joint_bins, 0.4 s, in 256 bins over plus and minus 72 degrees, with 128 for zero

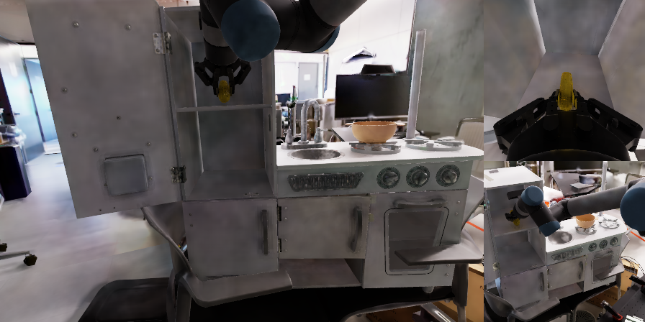R joints -167 -51 75 -161 -109 17, 832 245 464, 75 -17 -64, -22 -98 0, 26. Camera 204 404 421, 93 -29 -23, -31 -95 -6

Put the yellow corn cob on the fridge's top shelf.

128 128 128 129 128 128 148
